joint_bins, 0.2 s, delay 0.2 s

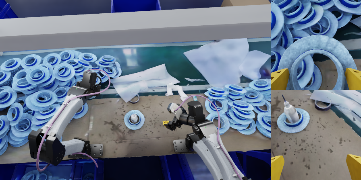R joints 13 27 21 -41 -32 -30, 156 -184 129, 44 65 -62, 82 -57 0, 89. L joints -19 76 61 -42 -26 -1, 334 276 196, 61 27 -75, -3 -93 -36, 77. Camera -117 0 956, 48 0 -88, -5 -100 -2

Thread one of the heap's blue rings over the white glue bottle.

128 128 128 128 128 128 245 88 131 125 133 131 109 183
